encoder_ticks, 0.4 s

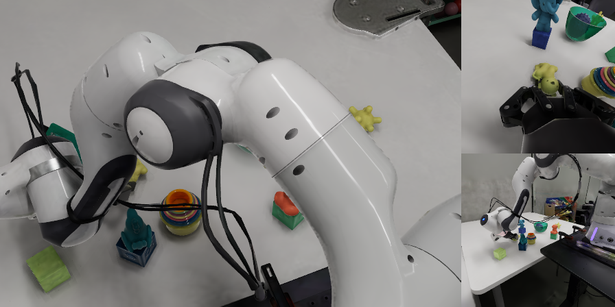R joints 22 67 20 -85 -73 110 -40, 561 249 23, 30 -66 -69, -84 -53 14, 51. Camera -180 300 1135, 53 -21 -82, -37 -93 0
2299,2815,2281,1080,1215,3294,1596,51

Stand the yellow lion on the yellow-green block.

2291,2727,2291,982,1215,3321,1769,10
